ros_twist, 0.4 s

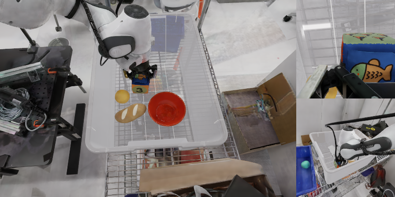R 695 72 58, -1 -2 -100, 100 -3 -1, 70. Camera 719 -352 708, 1 45 -89, 100 -3 0

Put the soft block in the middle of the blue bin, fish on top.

twist: {linear: {x: 0.001, y: 0.017, z: 0.187}, angular: {x: 0.00, y: -0.01, z: 0.00}}
gripper: {position: 0.029}
